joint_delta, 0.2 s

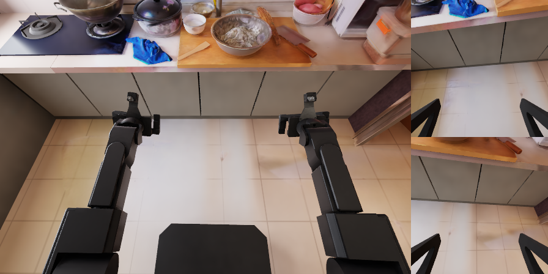R joints -5 10 0 -86 -1 0 35, 599 -279 135, 82 -9 -56, -1 -99 15, 99. L joints 5 -9 -1 85 1 0 -35, 599 267 130, 82 8 -57, 0 -99 -13, 99. Torso joints 0. Base. Camera 216 25 658, 50 2 -87, 2 -100 -1

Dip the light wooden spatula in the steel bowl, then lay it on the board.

R500500500500500500500499 L500500500500500500500499 B510497500
